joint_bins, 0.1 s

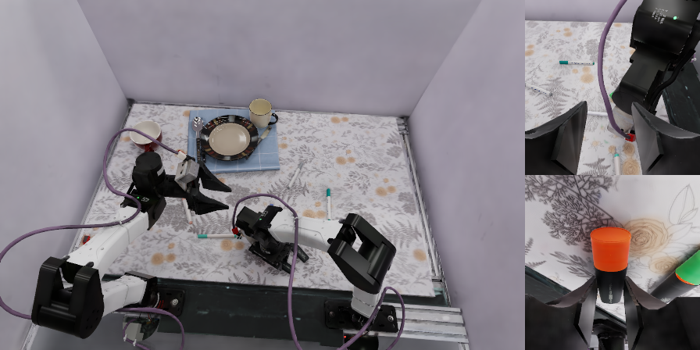R joints 60 105 66 -53 -1 0, 134 -70 14, -3 -5 -100, 87 -49 0, 26. L joints -10 68 38 23 80 5, 231 91 236, 0 -100 -2, -100 0 4, 47. Camera -132 -20 943, 53 2 -85, 7 -100 1

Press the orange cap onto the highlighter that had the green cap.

128 128 128 128 128 128 119 130 125 125 124 117 122 83
